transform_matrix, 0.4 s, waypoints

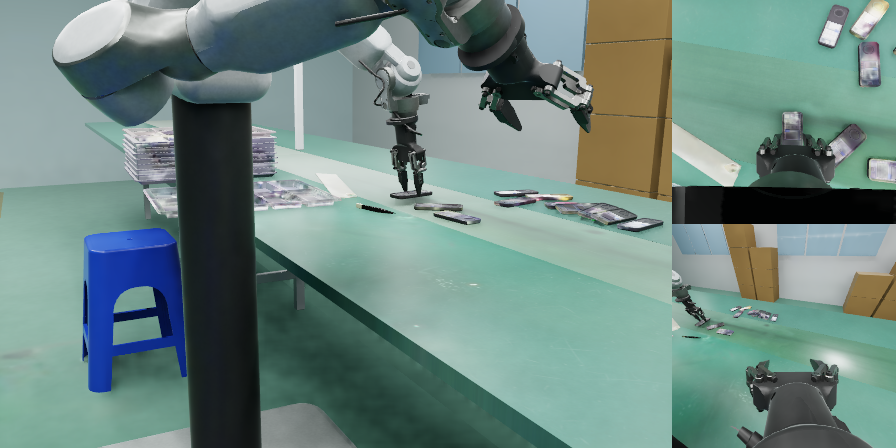R 297 -463 240, 77 29 -57, 37 -93 2, 89. L 566 301 26, 17 3 -98, 20 -98 0, 47. Camera -288 -1091 300, 41 89 -22, 91 -42 0
right matrix: 0.527 0.369 0.766 0.297 0.231 -0.929 0.289 -0.463 0.818 0.024 -0.574 0.240; gripper: 0.089
left matrix: 0.964 0.204 0.170 0.566 0.201 -0.979 0.034 0.301 0.174 0.002 -0.985 0.026; gripper: 0.047

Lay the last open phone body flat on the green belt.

left matrix: 0.962 0.209 0.173 0.568 0.207 -0.978 0.034 0.302 0.176 0.003 -0.984 0.023; gripper: 0.036
